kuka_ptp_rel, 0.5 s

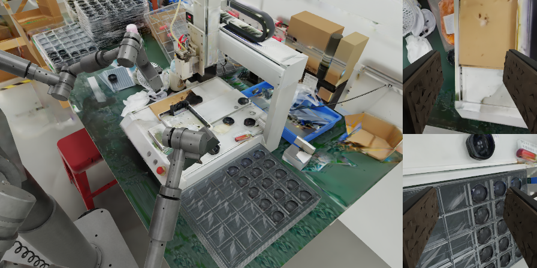R joints 124 -78 -92 -105 34 94 -50, 531 -256 260, 52 19 -83, 85 -14 50, 49. L joints 20 117 -76 -67 2 121 -43, 555 137 305, 29 28 -92, 0 -96 -29, 44. Camera 176 -721 1007, 40 55 -74, 81 -59 0

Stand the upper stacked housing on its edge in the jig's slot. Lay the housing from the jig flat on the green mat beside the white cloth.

R: PTP_REL {A1 4.73, A2 0.07, A3 -2.77, A4 4.49, A5 0.82, A6 1.03, A7 -4.75}
R: GRIP(43.1)
L: PTP_REL {A1 -5.74, A2 1.02, A3 -0.99, A4 9.62, A5 -1.72, A6 -2.84, A7 -1.09}
L: GRIP(42.0)
